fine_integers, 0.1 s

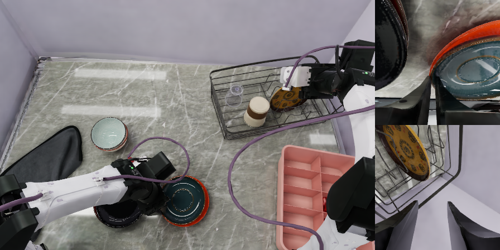R 520 -405 213, 66 19 -73, 74 3 68, 43. L 175 32 30, 9 -16 -98, 46 -87 18, 9. Camera 4 -38 827, 49 0 -87, 3 -100 2
52039,-40539,21339,17438,19332,8735,4306,17504,3244,3037,28766,7218,725,899

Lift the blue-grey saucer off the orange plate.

48481,-36454,20396,21365,17484,10134,4392,18342,2031,4832,27103,6810,1323,0
